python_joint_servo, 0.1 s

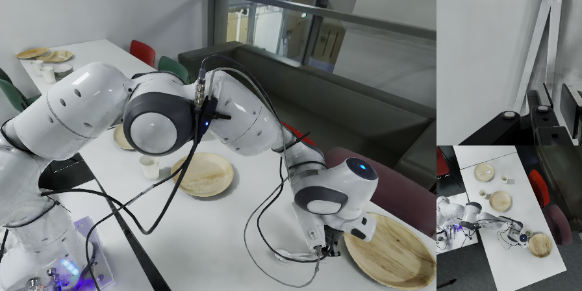R joints -26 55 -9 -80 12 134 -9, 603 -401 30, -1 1 -100, 51 86 0, 15. Camera 102 -528 740, 49 61 -62, 80 -60 3
arm.servo_j([-0.462, 0.953, -0.159, -1.389, 0.206, 2.332, -0.162])
arm.gripper.move(0.015)

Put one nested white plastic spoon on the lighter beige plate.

arm.servo_j([-0.464, 0.982, -0.158, -1.359, 0.208, 2.332, -0.156])
